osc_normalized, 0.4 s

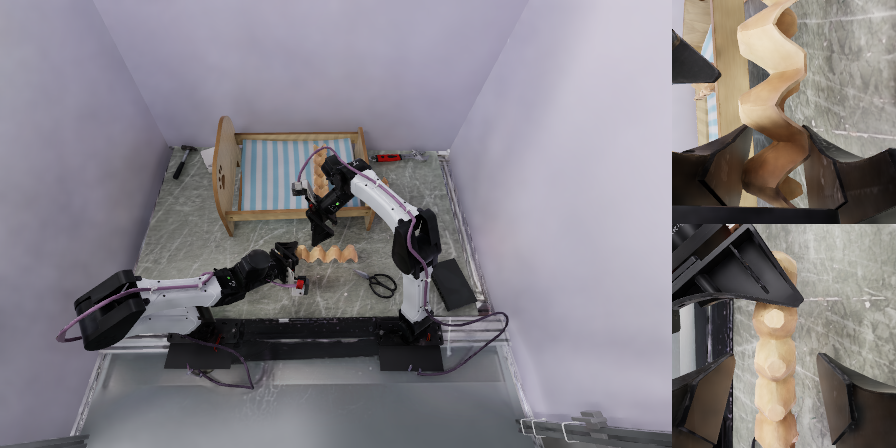R 246 -3 169, -37 69 -62, 89 7 -45, 70. L 217 51 108, 56 -73 -38, -51 6 -86, 43. Camera -193 -20 974, 51 -5 -86, 0 -100 6

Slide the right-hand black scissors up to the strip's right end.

[0.024, -0.308, 0.002, -0.010, -0.077, -0.069, 0.26, 0.002, 0.024, -0.053, 0.007, 0.183, 0.027, 0.06]
